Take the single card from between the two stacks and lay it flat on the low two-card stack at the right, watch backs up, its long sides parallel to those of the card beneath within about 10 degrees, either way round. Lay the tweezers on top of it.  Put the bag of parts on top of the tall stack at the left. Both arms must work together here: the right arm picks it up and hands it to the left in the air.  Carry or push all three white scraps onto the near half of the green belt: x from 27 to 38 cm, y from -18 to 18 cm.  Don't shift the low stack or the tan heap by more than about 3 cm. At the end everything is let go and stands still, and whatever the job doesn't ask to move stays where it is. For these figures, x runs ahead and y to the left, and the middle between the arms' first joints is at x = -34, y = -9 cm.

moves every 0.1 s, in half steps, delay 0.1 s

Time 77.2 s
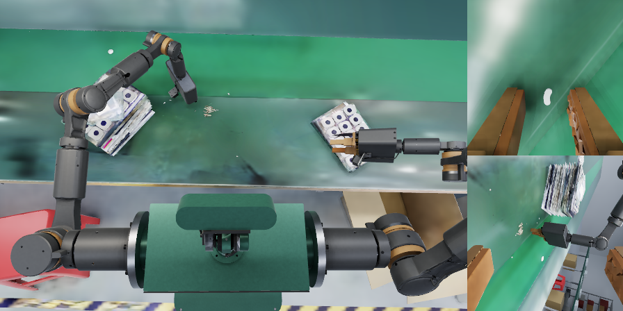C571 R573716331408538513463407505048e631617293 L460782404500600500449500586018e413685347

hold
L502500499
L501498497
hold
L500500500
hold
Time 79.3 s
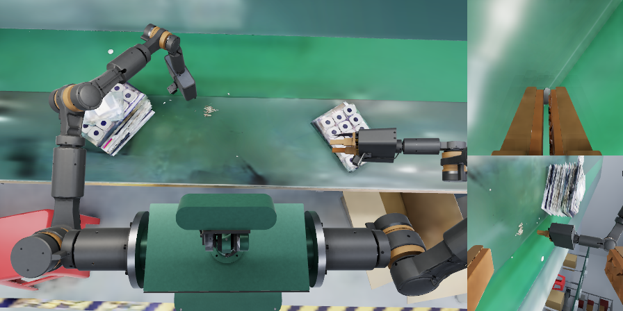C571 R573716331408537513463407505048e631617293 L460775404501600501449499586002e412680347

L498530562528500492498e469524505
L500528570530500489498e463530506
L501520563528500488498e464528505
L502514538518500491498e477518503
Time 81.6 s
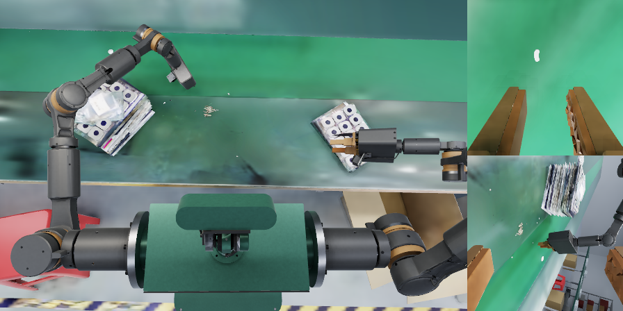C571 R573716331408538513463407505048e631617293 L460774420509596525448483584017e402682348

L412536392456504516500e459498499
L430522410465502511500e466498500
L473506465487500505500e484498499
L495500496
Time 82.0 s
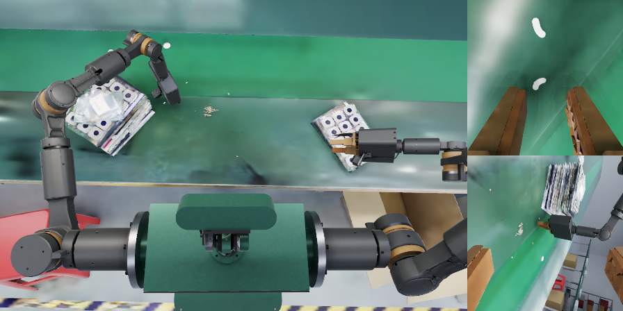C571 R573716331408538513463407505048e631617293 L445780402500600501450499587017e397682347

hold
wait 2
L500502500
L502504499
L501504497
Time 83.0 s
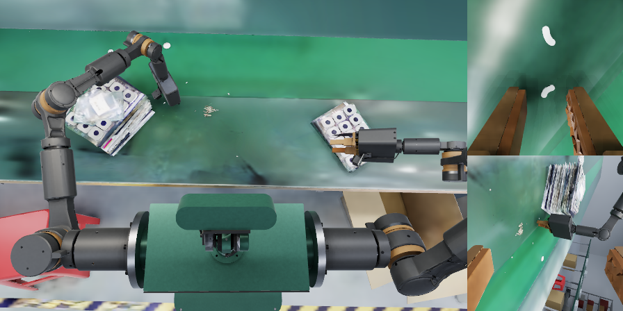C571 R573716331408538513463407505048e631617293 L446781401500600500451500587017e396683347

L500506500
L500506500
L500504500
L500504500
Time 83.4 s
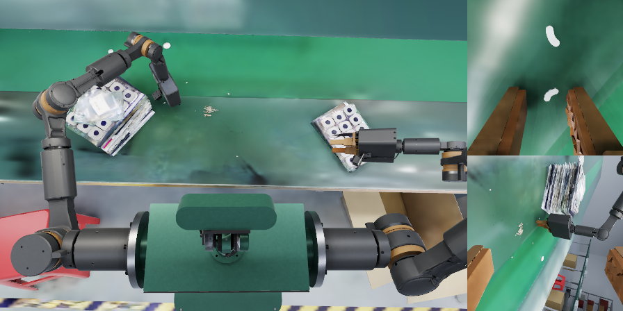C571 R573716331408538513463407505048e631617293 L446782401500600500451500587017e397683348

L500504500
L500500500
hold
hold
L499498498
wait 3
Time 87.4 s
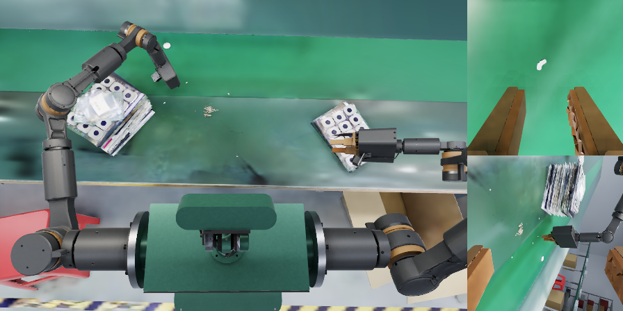C571 R573716331408538513463407505048e631617293 L446774421505598520451485586018e396685348

hold
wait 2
L492510472494494501500e490496498
L478528410477484503500e471490497
L465534369465480507500e461486494
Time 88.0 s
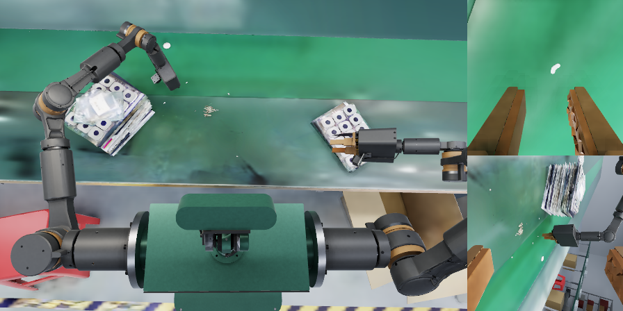C571 R573716331408538513463407505048e631617293 L445776415504599515447489584018e394684347

L470524396473484505500e468488494
L488508459490494503500e485494497
L490504481495496503500e493498499
L497500495
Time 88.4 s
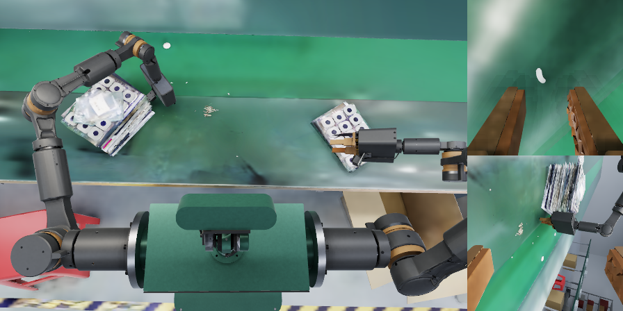C571 R573716331408538513463407505048e631617293 L441779399500600501441499581018e389682347

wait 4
L499502498
L497504499
L500500500
L500500500
L500500500
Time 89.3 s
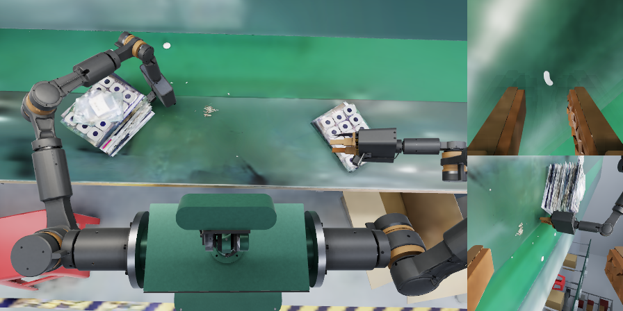C571 R573716331408538513463407505048e631617293 L441779399501600501440500580018e389682346

L501498502
hold
hold
L500502500
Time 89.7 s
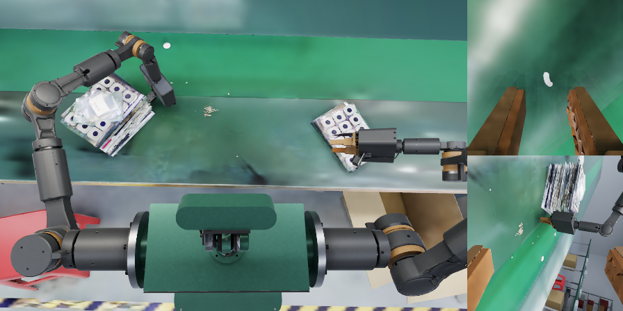C571 R573716331408538513463407505048e631617293 L441779399501600500440500580018e389682347

L500502500500500500482
L500500500500500500482
L500500500500500500491
hold
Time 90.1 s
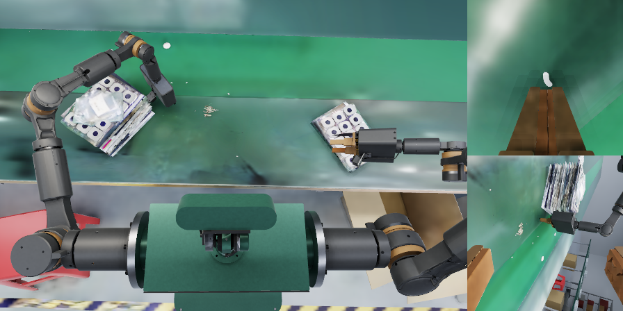C571 R573716331408538513463407505048e631617293 L441779399501600500439500580000e389681346

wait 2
L500470500
L500440500
L501460502
L499488503
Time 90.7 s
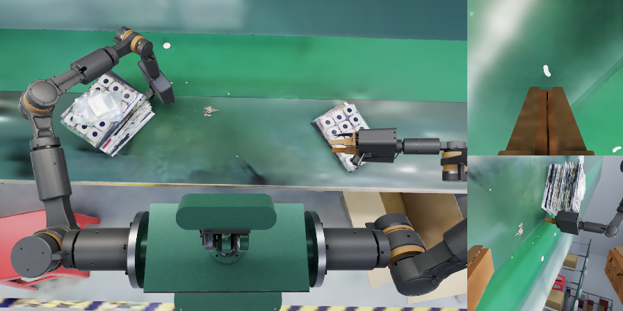C571 R573716331408538513463407505048e631617293 L440773398500600500440500580000e389679346

hold
hold
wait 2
L500506500500500500518
L500512500500500500518
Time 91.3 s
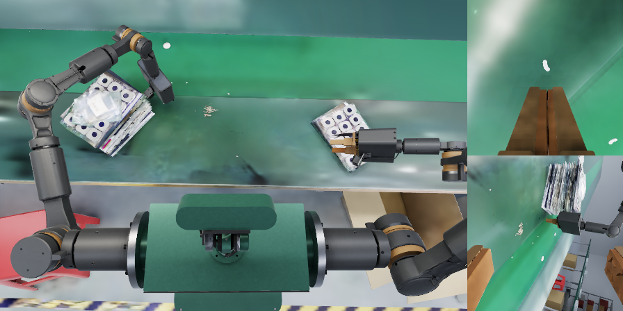C571 R573716331408538513463407505048e631617293 L440772398500600500440500580003e388678346

L500512500500500500512
L499512498
L499510498
L502508499
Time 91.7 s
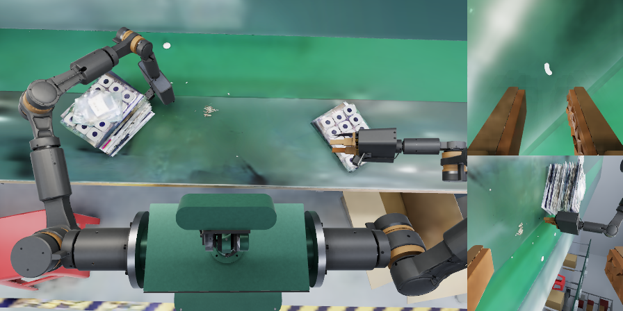C571 R573716331408538513463407505048e631617293 L441775398501600500440500580017e388679346

L500508500
L500508500
L500508500
L500506500
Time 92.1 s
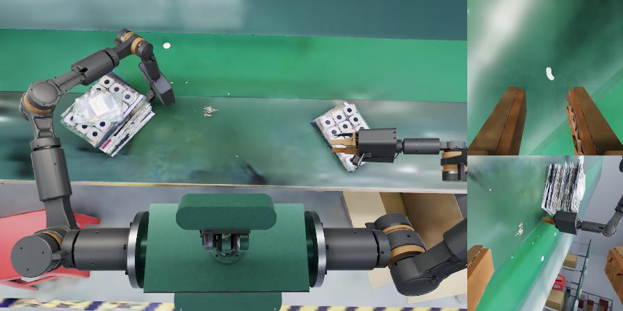C571 R573716331408538513463407505048e631617293 L441776398501600500440501580017e388680346

L500506500
L500506500
L499504498
L500504500
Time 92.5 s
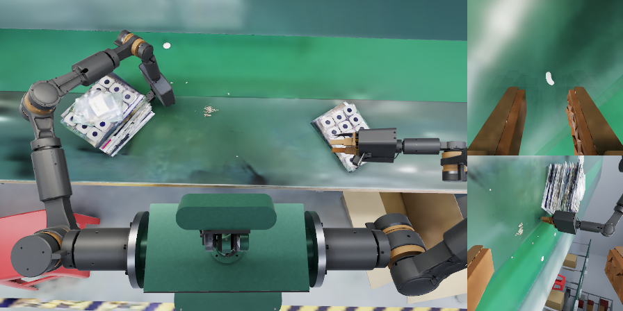C571 R573716331408538513463407505048e631617293 L441777398501600500440501580017e388681346

L500504500
L500506500
L500506500
L500504500
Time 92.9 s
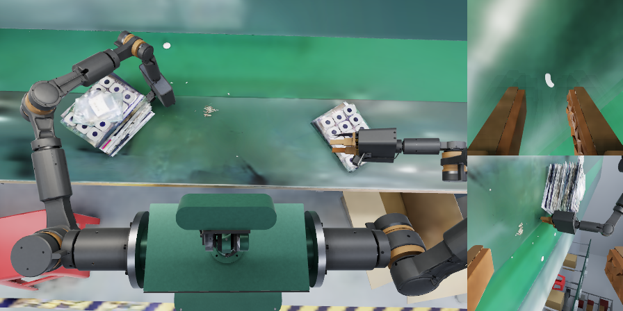C571 R573716331408538513463407504048e631617293 L441778398501600500440500580017e388681346

L499504498
L499506498
L500506500
hold
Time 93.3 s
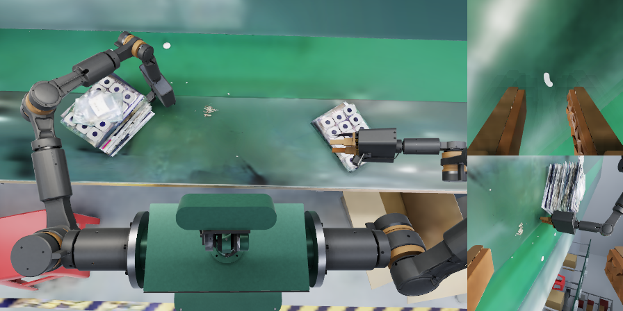C571 R573716331408538513463407504048e631617293 L441779399501600500440500580017e388681346

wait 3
L499502498
L498504496
L496504497
L496504497
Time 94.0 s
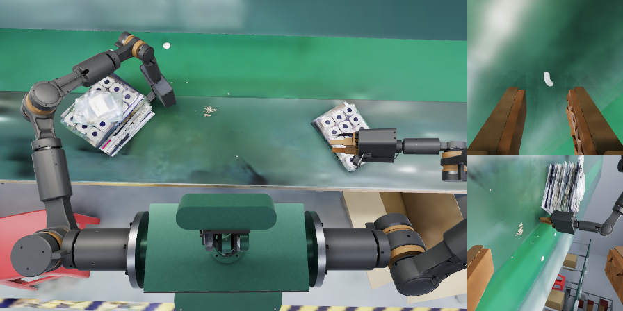C571 R573716331408538513463407504048e631617293 L441779399501600501440500580017e388682346

L500500500
L500500500
L499502498
L500500500
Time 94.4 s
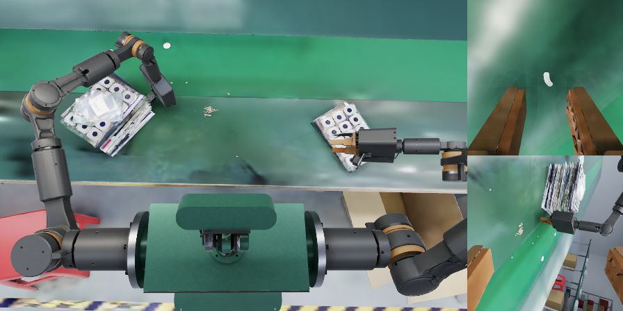C571 R573716331408538513463407504048e631617293 L441779399501600501440500580017e388682346

L501498502
L503498501
hold
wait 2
L500502500500500500482
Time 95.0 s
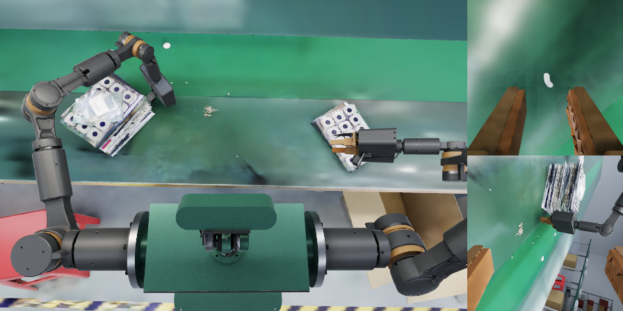C571 R573716331408538513463407504048e631617293 L441779399501600500440500580017e389682346

L500502500500500500482
L500500500500500500491
hold
hold
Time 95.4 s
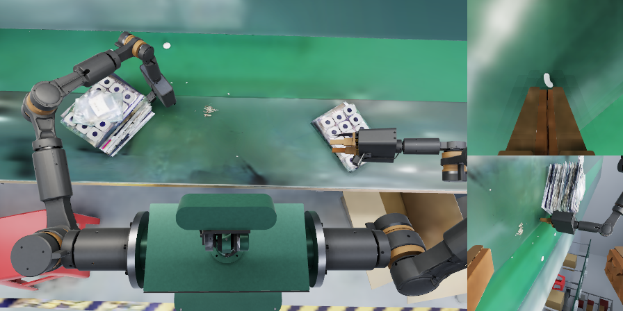C571 R573716331408538513463407504048e631617293 L441779399501600500440500580000e389681346

hold
L500470500
L500438500
L499458503
L499488503
hold
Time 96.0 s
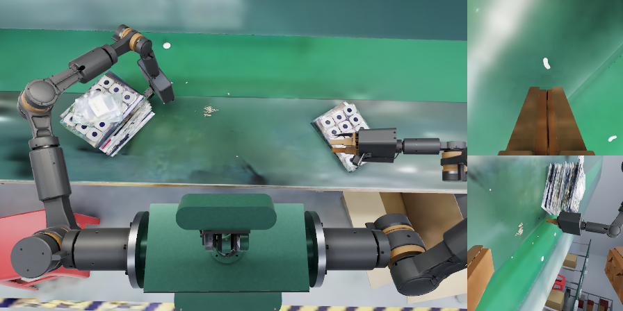C571 R573716331408538513463407504048e631617293 L441772398500600500440500580000e388678346

hold
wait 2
L500506500500500500518
L500512500500500500518
L499512498500500500512
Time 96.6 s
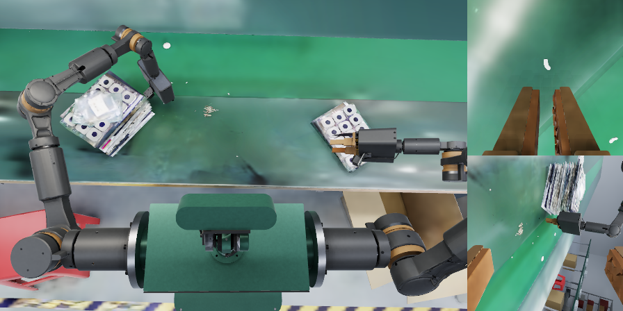C571 R573716331408538513463407504048e631617293 L441773398500600500440500580011e388678346

L499510498
L500510500
L500510500
L500508500
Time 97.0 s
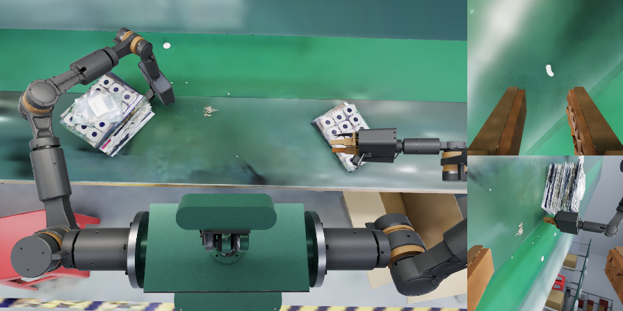C571 R573716331408538513463407504048e631617293 L441775398501600500440500580017e388679346

L499508498
L499506498
L500506500
L498506501
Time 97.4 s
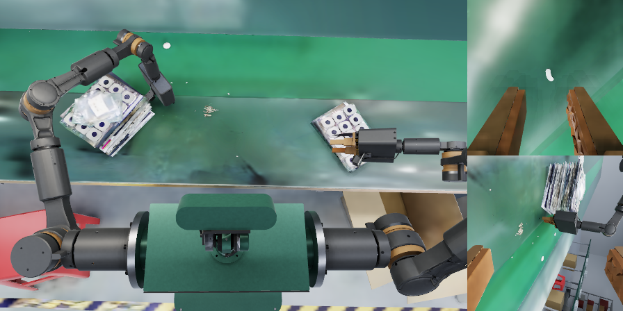C571 R573716331408538513463407504048e631617293 L441776398501600500440500580017e388680346

L500506500
L500504500
L500504500
L500504500
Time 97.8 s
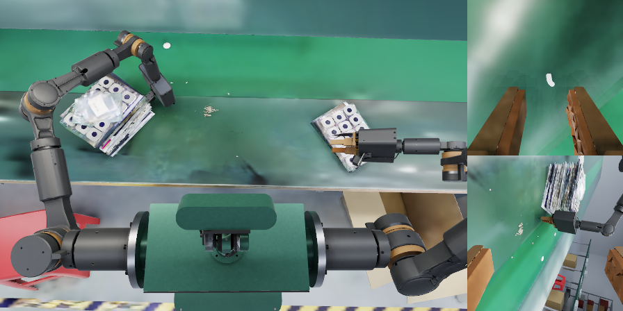C571 R573716331408538513463407504048e631617293 L440778398501600500440500580017e388681346

L500504500
L500504500
L499506498
L499506498
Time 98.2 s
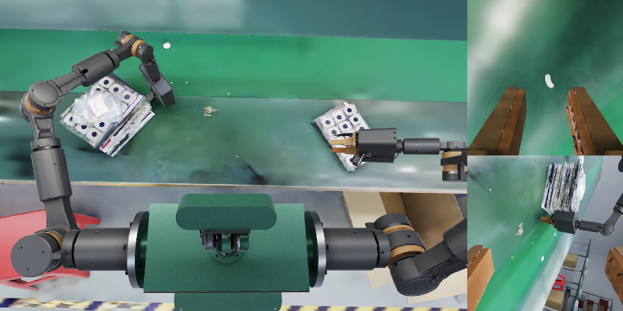C571 R573716331408538513463407504048e631617293 L441778398501600500440500580017e388681346

L500506500
L500504500
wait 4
L497504499
L497504499
L500500500
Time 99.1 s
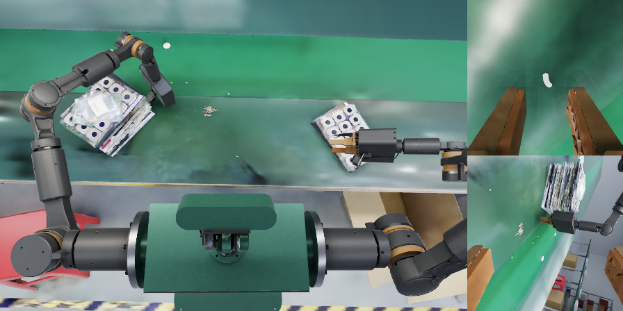C571 R573716331408538513463407504048e631617293 L441779399501600501440500580017e388681346

hold
L500500500
L503498501
hold
L500502500
hold
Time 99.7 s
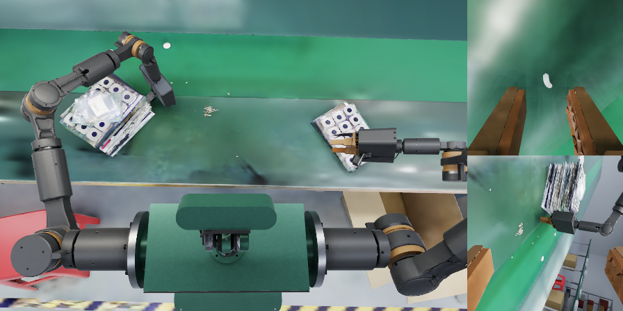C571 R573716331408538513463407504048e631617293 L441779399501600500440500580017e388682346

L499502498500500500482
L500500500500500500482
L500500500500500500491
hold
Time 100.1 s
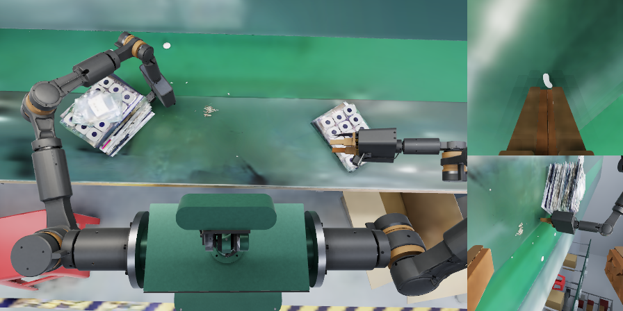C571 R573716331408538513463407504048e631617293 L441779399501600500440500580000e388681346

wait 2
L500470500
L498438501
L499458503
L502490504
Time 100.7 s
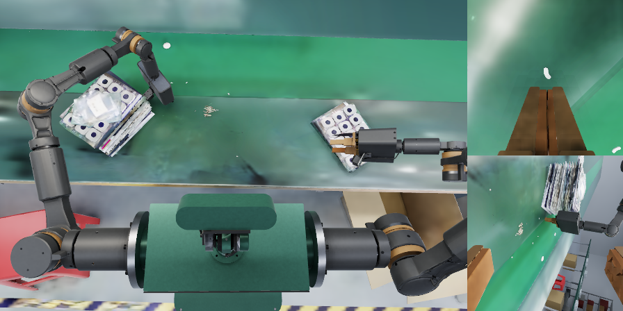C571 R573716331408538513463407504048e631617293 L440773398500600500440500580000e388678346

hold
hold
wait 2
L500506500500500500518
L499510498500500500518
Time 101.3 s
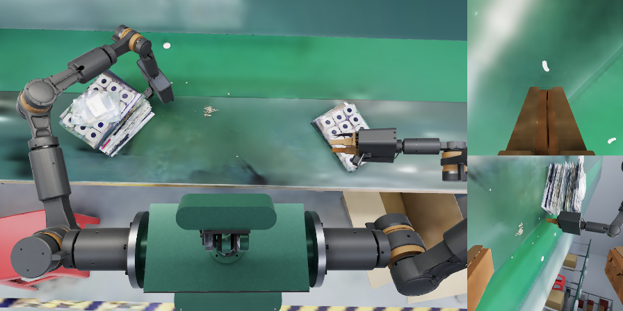C571 R573716331408538513463407504048e631617293 L440772398500600500440500580003e388678346

L499512498500500500512
L500512500
L500510500
L500508500
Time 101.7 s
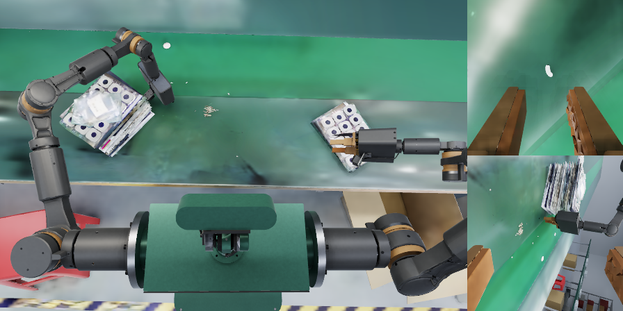C571 R573716331408538513463407504048e631617293 L440775398501600500440500580017e388679346

L500508500
L500508500
L500506500
L500506500
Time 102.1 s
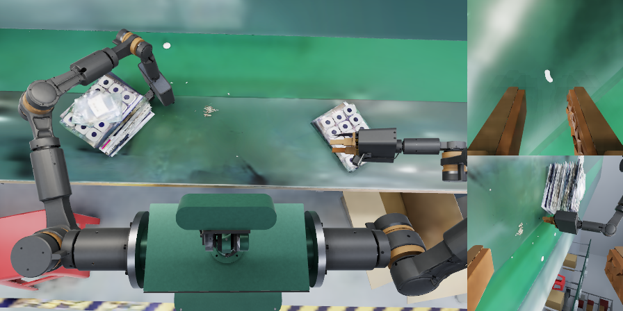C571 R573716331408538513463407504048e631617293 L440776398501600500440500580017e388680346

L500506500
L499506498
L500504500
L500504500
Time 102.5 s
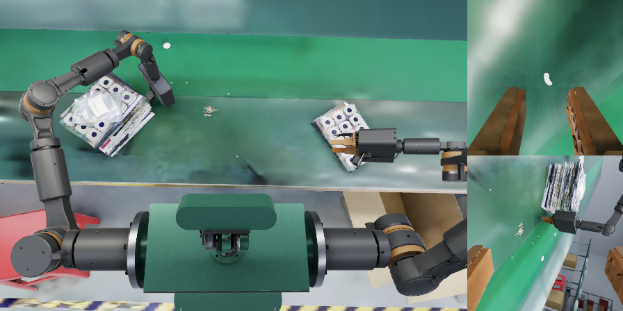C571 R573716331408538513463407504048e631617293 L440777398501600500440500580017e388680346

L500506500
L500506500
L502504499
L500504500
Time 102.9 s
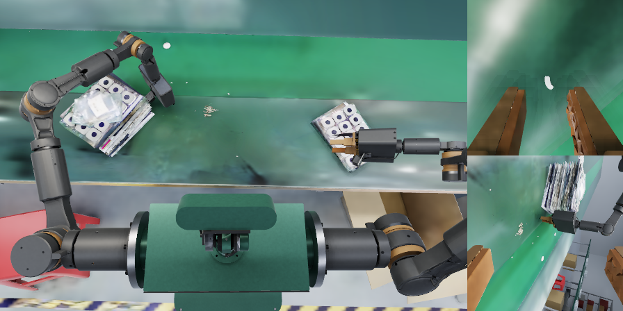C571 R573716331408538513463407504048e631617293 L440778398501600500440500580017e388681346

L500506500
L500506500
L499504498
hold
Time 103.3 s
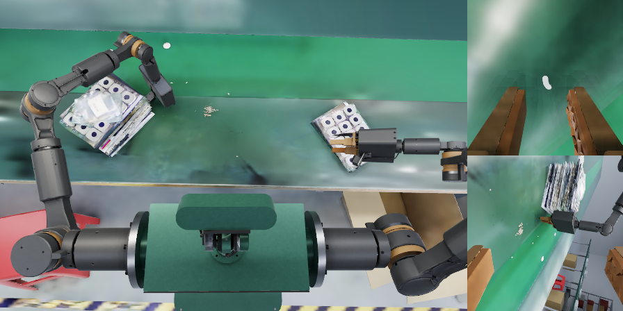C571 R573716331408538513463407504048e631617293 L440779398501600501440500580017e388681346

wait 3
L499502498
L497504499
L497506499
L500500500
L500500500
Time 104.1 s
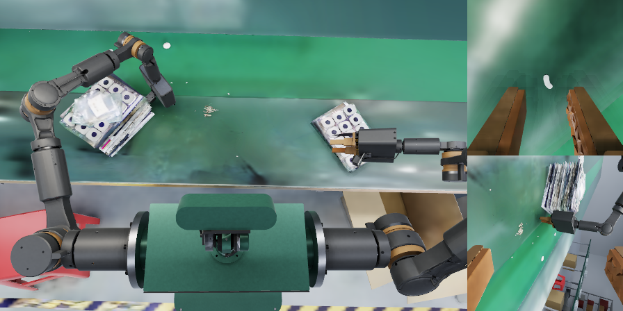C571 R573716331408538513463407504048e631617293 L441779398501600501440500580017e388681346

L500502500
L501498502
hold
L500502500
hold
L499502498500500500482
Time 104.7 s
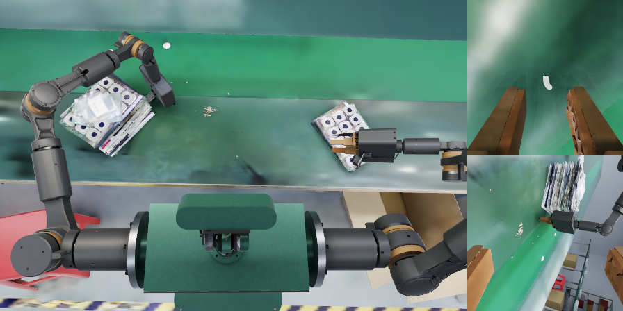C571 R573716331408538513463407504048e631617293 L441779398501600500440500580017e388682346

L500500500500500500482
L500500500500500500491
hold
hold
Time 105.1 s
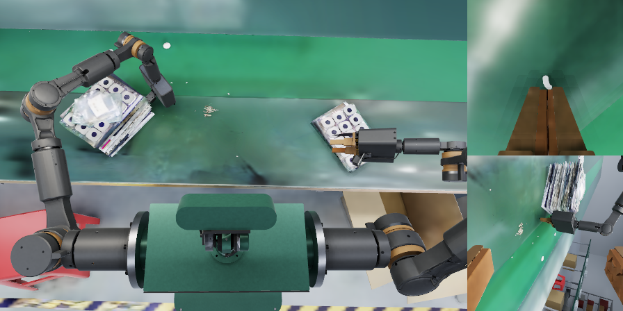C571 R573716331408538513463407504048e631617293 L441779399501600501440500580000e388681346

hold
L500470500
L500440500
L499460503
L499488503
hold
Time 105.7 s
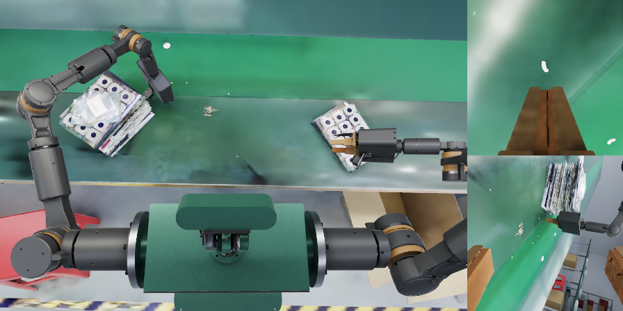C571 R573716331408538513463407504048e631617293 L440772398500600501440500580000e388678346

hold
hold
hold
L502506499500500500518
L502512499500500500518
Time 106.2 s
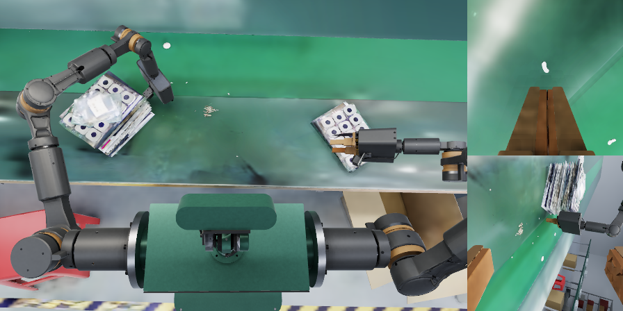C571 R573716331408538513463407504048e631617293 L440772398500600500440500580003e387678346

L500512500500500500512
L500512500
L500510500
L500510500
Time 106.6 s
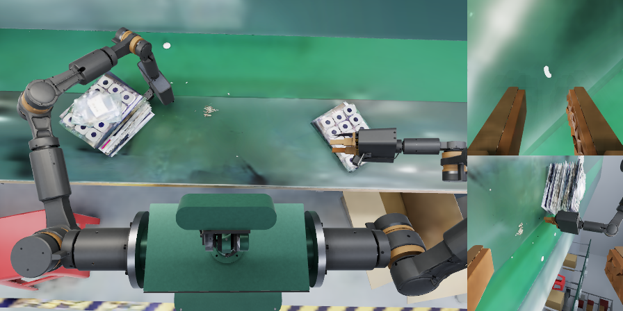C571 R573716331408538513463407504048e631617293 L440775398501600500440500580017e388679346

L502508499
L499508498
L499508498
L500506500
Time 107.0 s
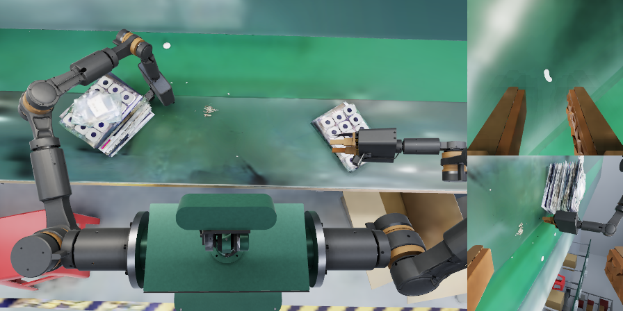C571 R573716331408538513463407504048e631617293 L440776398501600500440500580017e388680346

L500504500
L500504500
L500506500
L502506499
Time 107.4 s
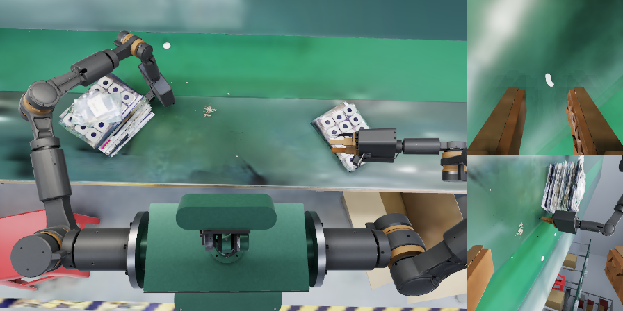C571 R573716331408538513463407504048e631617293 L440777398501600500440500580017e388680346

L502504499
L500504500
L500506500
L500506500
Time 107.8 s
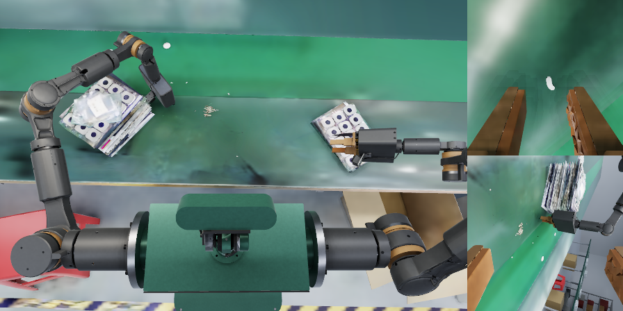C571 R573716331408538513463407504048e631617293 L440778398501600500440500580017e388681346

L500504500
L500504500
L500504500
hold
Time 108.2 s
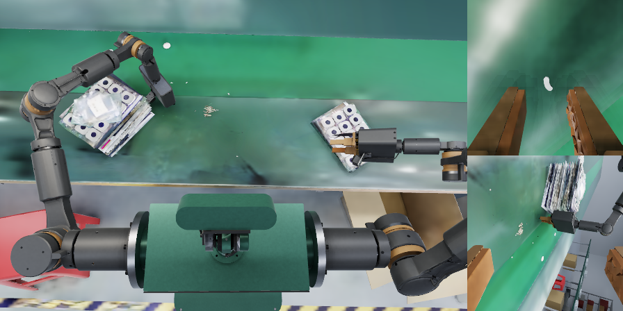C571 R573716331408538513463407504048e631617293 L440779398501600500439500580017e388681346

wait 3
L499502498
L499504498
L499506498
L500500500
L500500500
